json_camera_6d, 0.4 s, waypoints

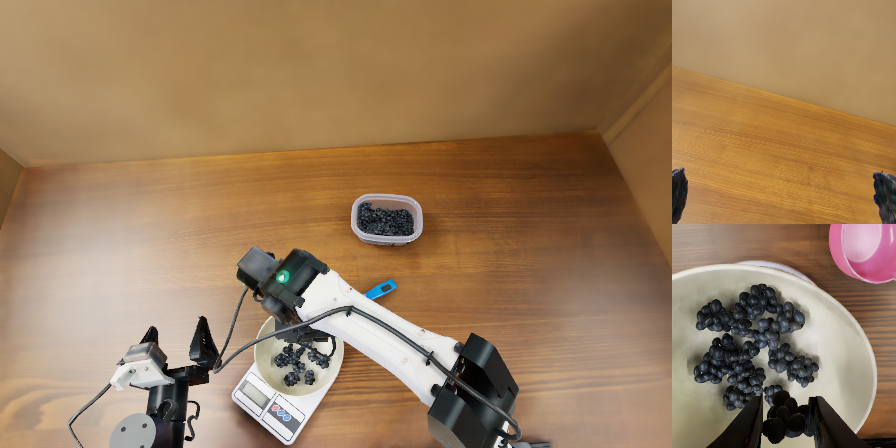R -46 194 713, 4 49 87, 100 -5 -2, 19. L -269 177 667, -10 -84 54, 96 -22 -17, 88. Camera 865, -1 -47 -88
{"right": {"position": [-0.046, 0.194, 0.713], "rotation": [-0.032, -0.872, 0.488, 0.999, -0.048, -0.019], "gripper": 0.019}, "left": {"position": [-0.269, 0.177, 0.667], "rotation": [-0.263, -0.500, -0.825, 0.960, -0.222, -0.171], "gripper": 0.088}}

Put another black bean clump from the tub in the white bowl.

{"right": {"position": [-0.045, 0.238, 0.723], "rotation": [-0.010, -0.867, 0.498, 0.998, -0.039, -0.048], "gripper": 0.018}, "left": {"position": [-0.269, 0.177, 0.667], "rotation": [-0.263, -0.499, -0.826, 0.960, -0.220, -0.172], "gripper": 0.088}}
